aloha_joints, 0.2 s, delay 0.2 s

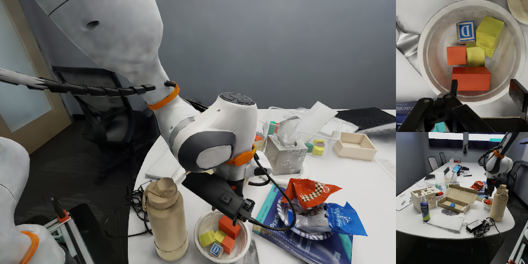R joints -21 3 2 -152 -2 154 -23, 391 -142 103, -4 1 -100, -7 100 1, 67. Camera 113 -340 587, 58 62 -53, 72 -70 -3
[-0.373, 0.048, 0.027, -2.647, -0.027, 2.679, -0.403, 0.76]

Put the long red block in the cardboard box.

[-0.386, 0.071, 0.022, -2.628, -0.053, 2.686, -0.416, 0.75]
